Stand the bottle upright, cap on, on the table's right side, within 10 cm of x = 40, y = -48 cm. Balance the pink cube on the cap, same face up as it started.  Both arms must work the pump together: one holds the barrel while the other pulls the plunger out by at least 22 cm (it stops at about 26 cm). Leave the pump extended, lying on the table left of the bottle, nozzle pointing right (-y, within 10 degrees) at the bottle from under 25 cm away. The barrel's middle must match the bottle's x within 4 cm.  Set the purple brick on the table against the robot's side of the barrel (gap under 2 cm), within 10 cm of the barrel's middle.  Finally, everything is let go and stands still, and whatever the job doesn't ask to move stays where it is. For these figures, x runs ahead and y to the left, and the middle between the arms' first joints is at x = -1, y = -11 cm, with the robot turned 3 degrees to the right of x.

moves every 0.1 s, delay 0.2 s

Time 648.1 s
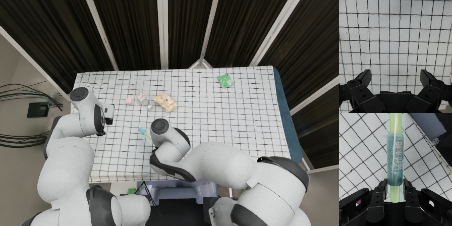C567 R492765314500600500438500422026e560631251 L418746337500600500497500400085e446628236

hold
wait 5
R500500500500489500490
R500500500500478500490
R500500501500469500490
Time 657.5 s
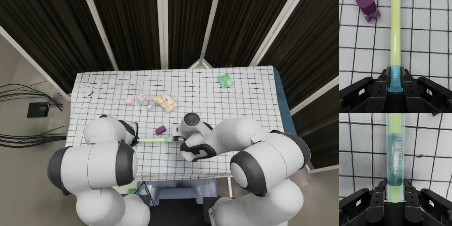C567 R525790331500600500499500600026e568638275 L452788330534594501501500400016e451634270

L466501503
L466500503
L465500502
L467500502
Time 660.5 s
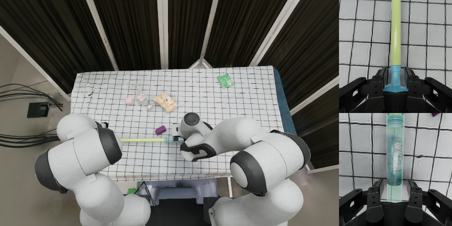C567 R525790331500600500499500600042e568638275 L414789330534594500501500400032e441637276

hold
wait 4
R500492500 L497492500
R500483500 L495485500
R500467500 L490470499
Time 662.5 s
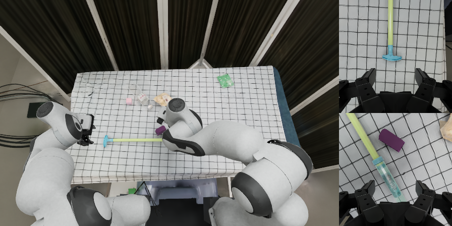C567 R506767338499600500551500586073e565634265 L402747325516599501501501400072e442628231

R477499512500518500505 L492470490499499509500
R477501512500517499500 L493475491499499507500
R477503511499517499500 L494479493500500506500
R487503508500510499500 L496490496499500503500
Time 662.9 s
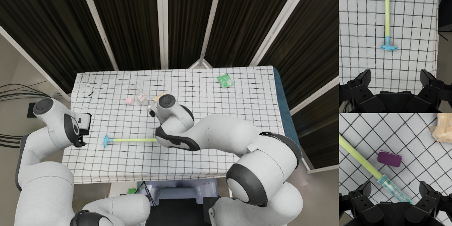C567 R496767342499600500572500569085e563637271 L399735321504600501501501400085e446630220

R493508506500506499500 L498497498
R494511504500507500500
R490514505500506500500 L498500501
R493510505500504500500
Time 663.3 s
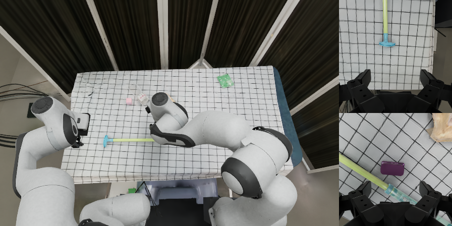C567 R490769344500600500583500556085e560640275 L399731319501600500500500400085e448631216

R498507504
R499507502
R500509501
R499509501
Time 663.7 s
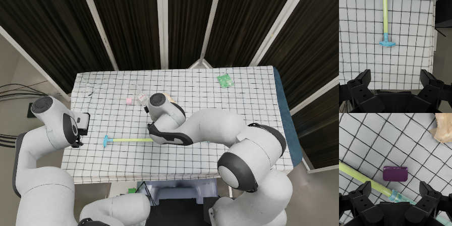C567 R488772345500600500585500552085e559643279 L398731320501600500501500400085e448631217

R499508502501501500500
R499507502
R499505501
R500502501
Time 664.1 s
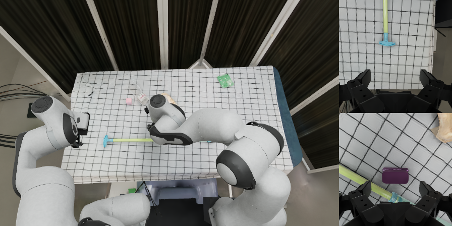C567 R488775346500600500586500552085e558644281 L398731320500600500501500400085e448631217

hold
hold
hold
hold
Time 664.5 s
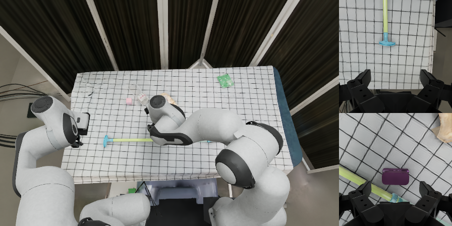C567 R488776346500600500586500552085e558644281 L398731320500600500501500400085e448631217

hold
R500506500500501499500
R500511500500502499500
R500518499
R500520501500501501500
R501520501
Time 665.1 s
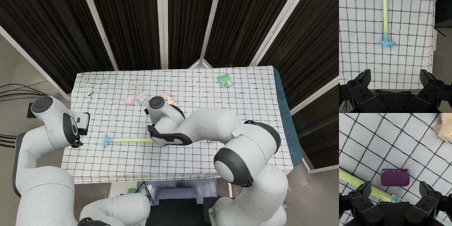C567 R488779345501600500587499550085e557646283 L398731320500600500501500400085e448631217

R500519501
R499516500
R499515500
R500508501500500500460
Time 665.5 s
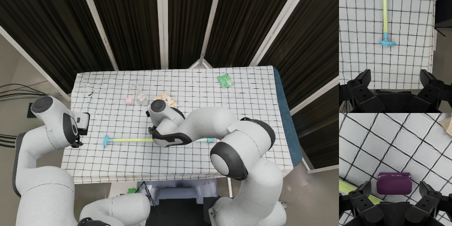C567 R488788345500600500587500550085e556650287 L398731320500600500501500400085e448631217

R500502501500500500460
R499497501500500500460
R500498499500500500460
R500499499500500500460
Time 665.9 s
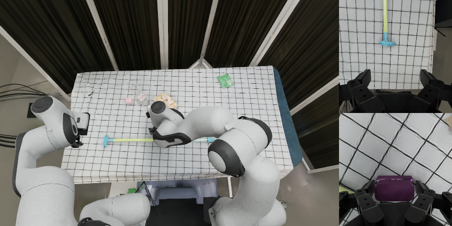C567 R488791346500600500587500549067e555652289 L398731320500600500501500400085e448631217

R500499499500500500460
R500499500500500500460
R500499500500500500460
hold
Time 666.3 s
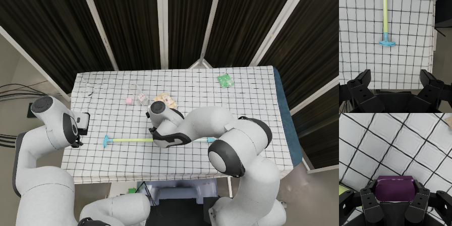C567 R488791346500600500587500550060e555651289 L398731320500600500501500400085e448631217

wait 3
R500492500
R500484500
R500468500
R501460499
R501465499
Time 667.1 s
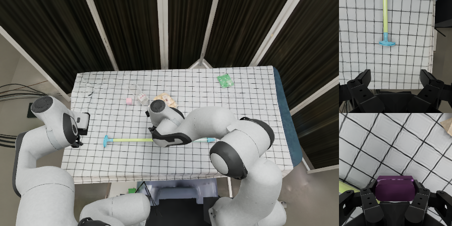C567 R488786346500600500587500549060e556649286 L398731320500600500501500400085e448631217

R501476499
R500493499
hold
hold
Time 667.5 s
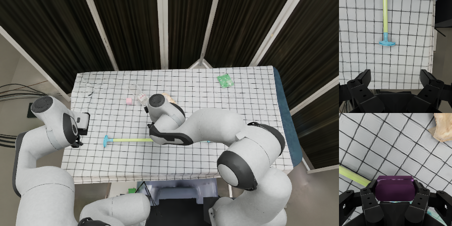C567 R488773346500600500587500549060e559643280 L398731320500600500501500400085e448631217

hold
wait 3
R506501496500503500490
R513500492500505500490
R523500486500507500490
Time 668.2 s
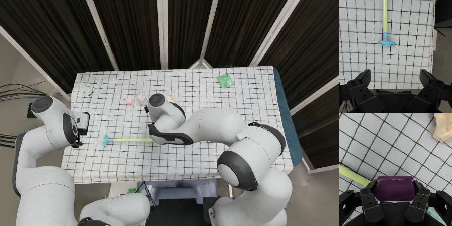C567 R488773345500600500587500549060e559643279 L398731320500600500501500400085e448631217

R527499483501508500490
R529500482501509500490
R528500482500509500490
R528500482500509500490
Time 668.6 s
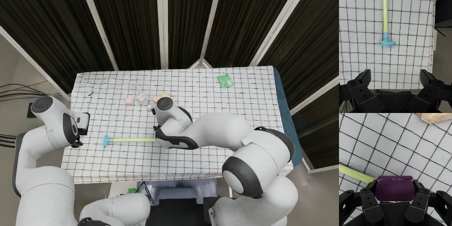C567 R497773341500600500592500539060e562639274 L398731320500600500501500400085e448631217

R527499483500509500490
R527500481501509500490
R527500482500509500490
R528500482500509500490
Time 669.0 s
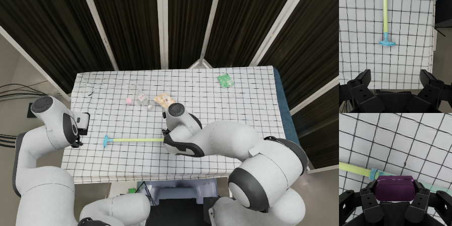C567 R509774334500600500597500526060e564634265 L398731320500600500501500400085e448631217

R528499483500509500490
R527500483501509500490
R527501482501509500490
R523507485501507500490
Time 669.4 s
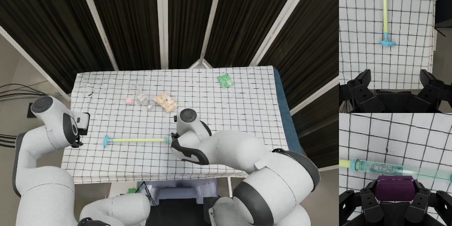C567 R521774327500600499599500512060e565631257 L398731320500600500501500400085e448631217

R520512489500505500490
R511518495500504500490
R507521499
R503523501
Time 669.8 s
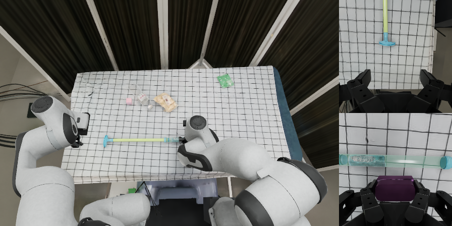C567 R531778322500600500600500502060e566630253 L398731320500600500501500400085e448631217

R502523502
R500519503
R499516503
R500508502500501500515
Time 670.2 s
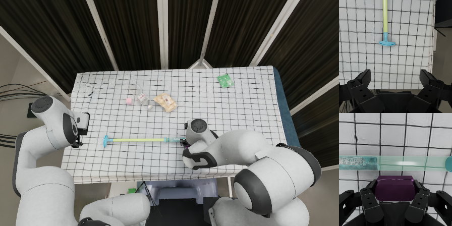C567 R532787322500600500600500501060e568633264 L398731320500600500501500400085e448631217

R500502501500501500515
R500499501501500500515
R500499500500500500509
hold
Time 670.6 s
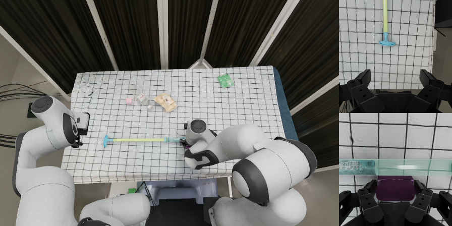C567 R532790322500600500600500500070e568635269 L398731320500600500501500400085e448631217

hold
hold
hold
hold
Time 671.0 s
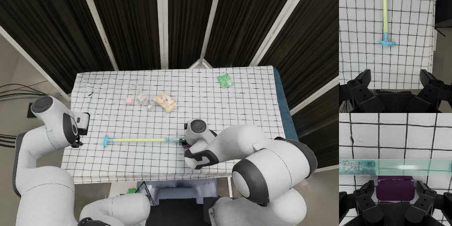C567 R532790322500600500600500500075e568635268 L398731320500600500501500400085e448631217

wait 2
R500494499
R500488499
R501475500
R500468500
R500463499
R499464498
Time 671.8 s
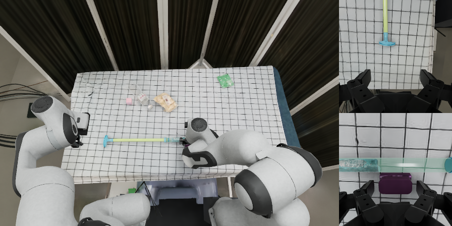C567 R532783323500600500600500500075e568632260 L398731320500600500501500400085e448631217

R500473499
R500482500
R499494500
hold
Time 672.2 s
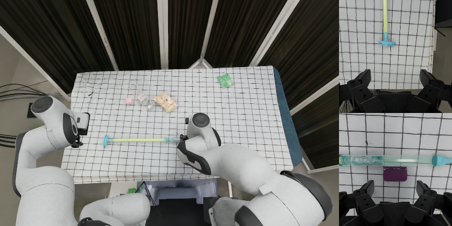C567 R532770322500600500600500500075e565629243 L398731320500600500501500400085e448631217

hold
hold
R495500505499504500500
R490499510498509500500
R484499517497514500500
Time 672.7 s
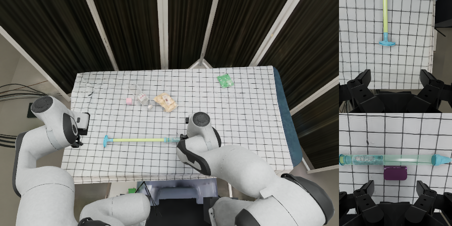C567 R532769322500600500600500499075e565629242 L398731320500600500501500400085e448631217

R483498520496517500500
R482499522496517501500
R482498522496518501500
R482499521496518501500
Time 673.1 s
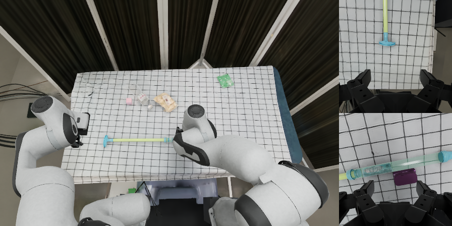C567 R525768329498600495597500477075e566630251 L398731320500600500501500400085e448631217

R481498521496518501500
R481498522497518501500
R481498521497518501500
R481499521496518502500
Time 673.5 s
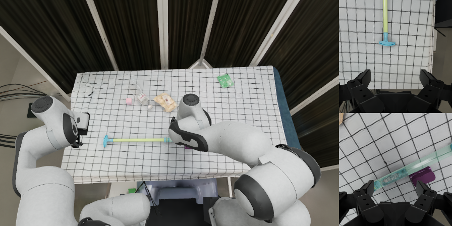C567 R517767337494599490587500450075e567633262 L398731320500600500501500400085e448631217

R481499521496518503500
R481498522497518503500
R481498521498518503500
R480498520498518503500
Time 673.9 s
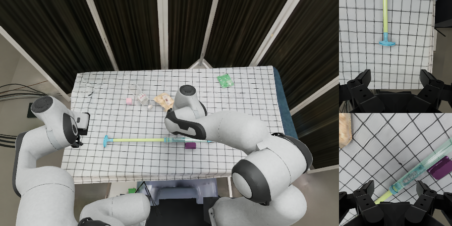C567 R509766345487598488569500428075e568636271 L398731320500600500501500400085e448631217

R480499521498518504500
R481499522498519504500
R480499522498519504500
R480498522499518503500
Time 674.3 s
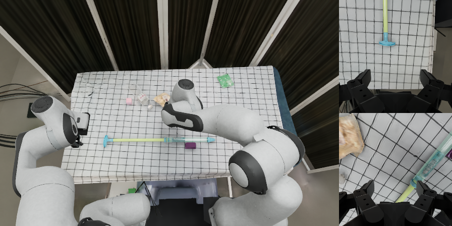C567 R500766353479597489547500412075e567640277 L398731320500600500501500400085e448631217

R480499522499518504500
R481499521499518504505
R482499522500519504505
R480499522500519504500
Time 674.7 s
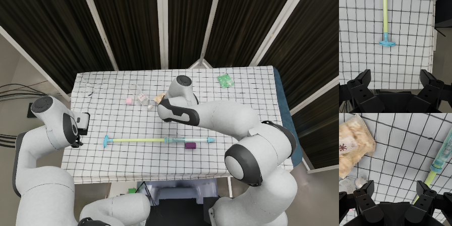C567 R492765362471596494520499402076e565643282 L398731320500600500501500400085e448631217

R479499521500518504500
R481499522501518504500
R482498523501519504500
R481499521501518504500
